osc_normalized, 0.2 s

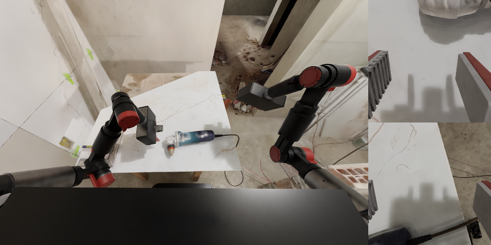R 521 -280 202, 49 13 -86, -23 -94 -27, 60. L 412 131 89, 13 -18 -97, -99 -12 -11, 41. Base. Head 0 56. Camera 110 -2 643, 57 0 -82, 1 -100 1

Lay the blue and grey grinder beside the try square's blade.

[0.000, 0.000, 0.000, 0.000, 0.000, 0.000, -0.71, -0.005, -0.260, 0.108, -0.013, -0.112, 0.001, -0.20, 0.000, 0.000, 0.000, 0.000, 0.000]
